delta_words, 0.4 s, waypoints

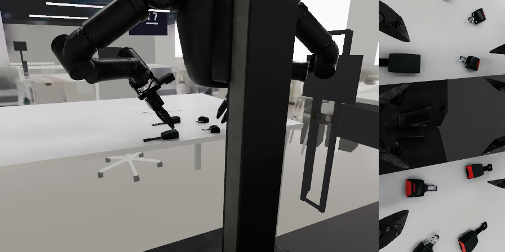R 143 321 1230, -51 86 -6, -12 -1 99, 88. L -85 320 1133, 47 86 21, 40 1 -92, 88. Camera 373, 0 27 96, 100 0 0

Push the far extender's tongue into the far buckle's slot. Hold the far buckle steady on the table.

R left 5 down 5 near 1 ccw 1 L right 6 down 5 away 2 tipnear 1 cw 2 close 1
